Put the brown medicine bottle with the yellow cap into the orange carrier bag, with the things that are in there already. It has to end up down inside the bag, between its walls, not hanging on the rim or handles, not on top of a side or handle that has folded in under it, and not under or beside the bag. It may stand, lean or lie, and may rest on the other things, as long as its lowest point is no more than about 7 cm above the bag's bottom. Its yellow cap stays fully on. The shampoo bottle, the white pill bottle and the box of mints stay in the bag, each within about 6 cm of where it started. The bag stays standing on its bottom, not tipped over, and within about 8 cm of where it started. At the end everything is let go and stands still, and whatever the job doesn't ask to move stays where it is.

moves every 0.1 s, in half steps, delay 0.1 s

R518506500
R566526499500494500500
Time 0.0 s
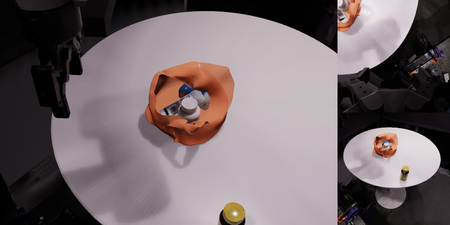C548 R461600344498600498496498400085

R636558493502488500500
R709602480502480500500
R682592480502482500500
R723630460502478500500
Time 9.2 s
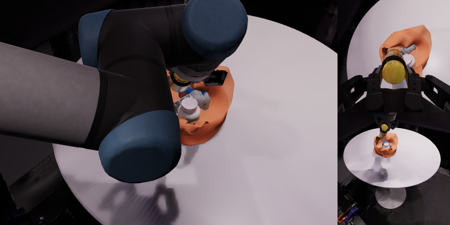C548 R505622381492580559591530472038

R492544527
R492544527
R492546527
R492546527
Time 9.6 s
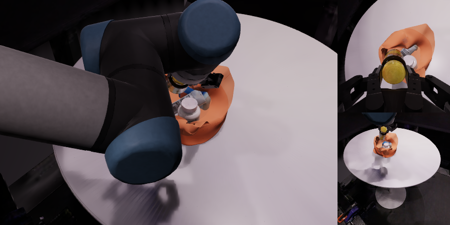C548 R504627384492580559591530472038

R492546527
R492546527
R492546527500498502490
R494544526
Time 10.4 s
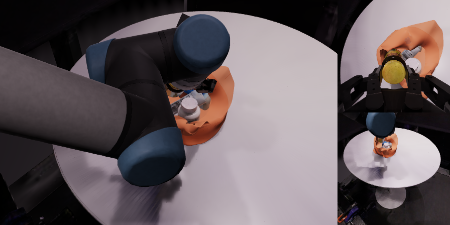C548 R503636391491580559591530473038

R493544530
R493542530
R493542530498500500490
R493542530
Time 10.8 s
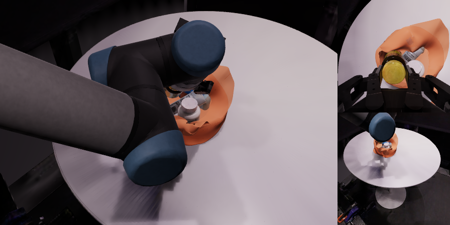C548 R502641395491580560591530473038

R493542530498500499490
R491542531
R491542531497498497490
R491542533495498497490
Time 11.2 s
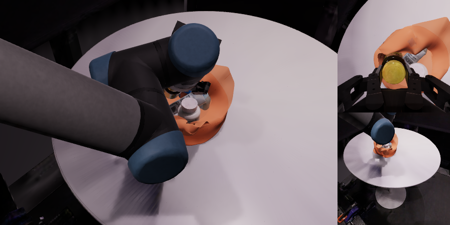C548 R501645398492580559592529473038

R491540533493498496490
R491540533491498496490
R494538534488498494490
R496528528491498496490
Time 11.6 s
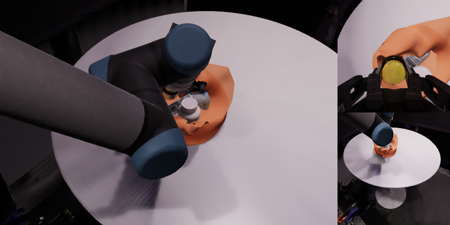C548 R500650402493582557592527473038

R496526526488498494490
R498524525488498494490
R497522523488498494490
R500520525486498495490
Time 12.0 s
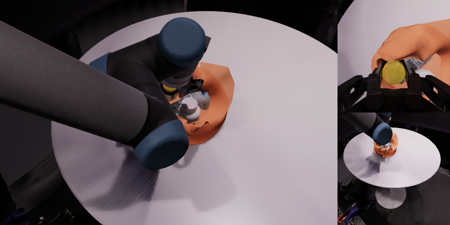C548 R499653406494584553593524472038

R499518523485498495490
R499518523485496495490
R499516521485496497490
R500516518485496497490
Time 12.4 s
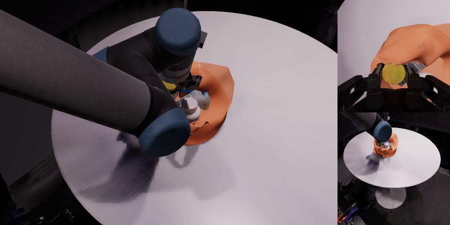C548 R499655408496588548594520472038

R500514516485498497490
R500514516485498497490
R499512515487498497490
R499512515487498499490
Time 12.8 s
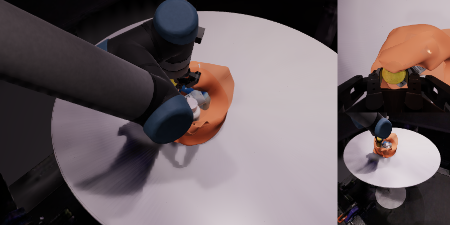C548 R498656410496590543595517472038

R501510512489498498490
R500510510489498498490
R500510508491498498490
R500508508491500498490
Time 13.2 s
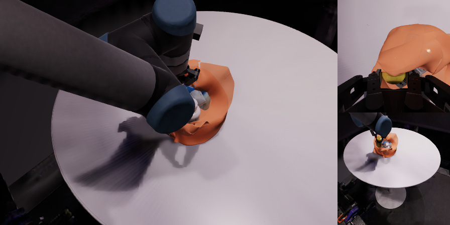C548 R498657412497592539595515472038

R502508508492500500490
R502508508490500500490
R502508508490498500490
R502508508490498500490
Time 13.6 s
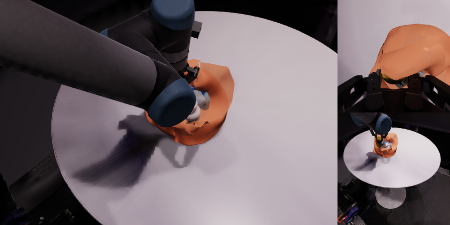C548 R498657413498593535595513472038

R501508506490498500490
R501508506491498498490
R499508506491500498490
R500508508491500498490
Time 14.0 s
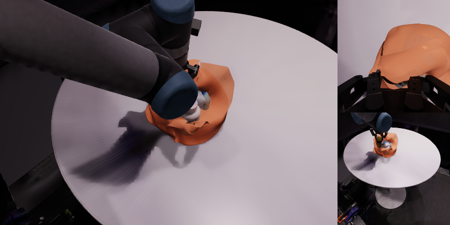C548 R498658414498595532595511472038

R500508508492500500490
R501508506492500500490
R501508504494500499490
R501506504
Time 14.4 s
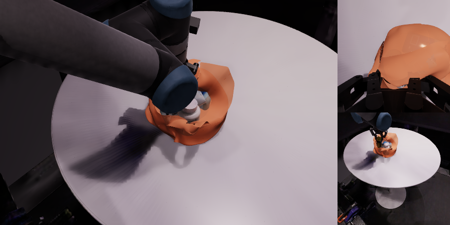C548 R498658414499596529595510472038

R500506502
R502504501
R502504501
hold
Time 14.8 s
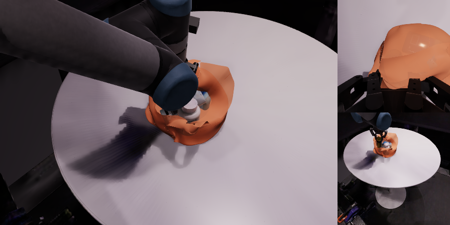C548 R498659415499596527595509471038

hold
hold
R500500500500500502520
R500498498500500502520
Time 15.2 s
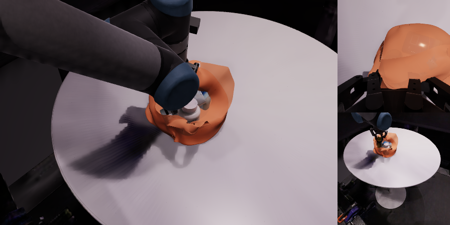C548 R498659415499596527595509471038

R500498498500500500520
R500498498500500500520
R501498498500500500516
hold
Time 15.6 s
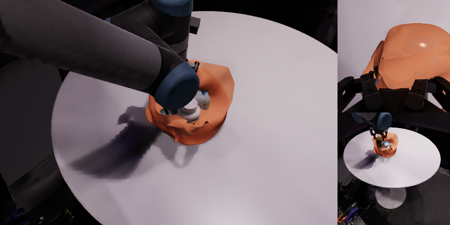C548 R498659415498596527595510472057

hold
hold
R504474481
R510422436
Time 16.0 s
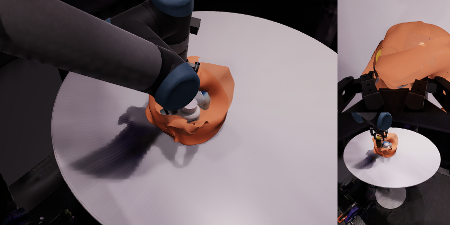C548 R498659415498596527595510472058

R509374391
R505366380
R500394402
R497432435
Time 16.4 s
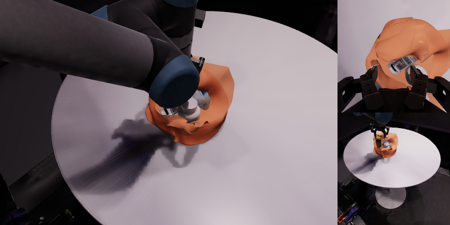C548 R500647405498596527595510472058

R496464464
R496484482
R496494493
R497498497
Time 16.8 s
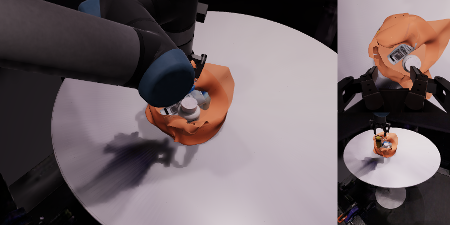C548 R500641399499596527595509472058

hold
hold
hold
hold
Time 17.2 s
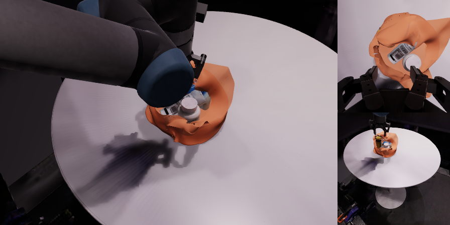C548 R499640398498596527595510472058

hold
hold
hold
hold
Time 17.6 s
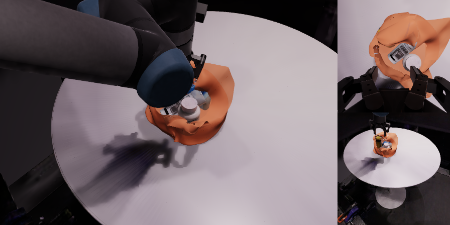C548 R499640398498596527595510472058

hold
hold
hold
hold
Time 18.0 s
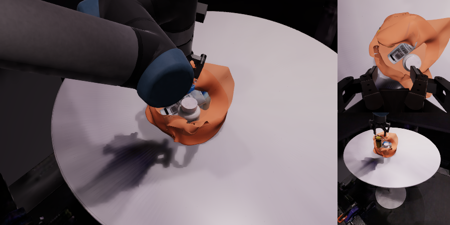C548 R499640398498596527595510471058

hold
hold
hold
hold
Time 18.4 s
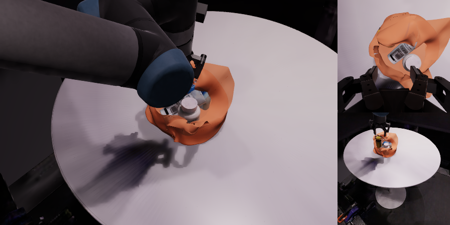C548 R499640398498596527595510471058

done
